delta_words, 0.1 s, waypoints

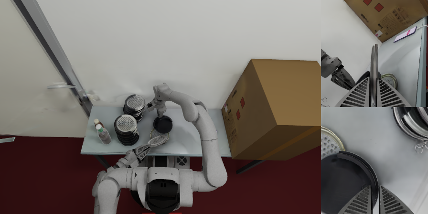R 25 1245 690, 0 100 -1, -41 1 91, 13. L -46 1174 416, 73 19 65, 40 66 -64, 11. Camera 1295, 2 85 53, 100 -3 0

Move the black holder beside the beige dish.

R left 11 near 6 tipaway 1 cw 7 close 13 L left 2 up 4 away 1 tipaway 14 cw 3 tipleft 12 close 11
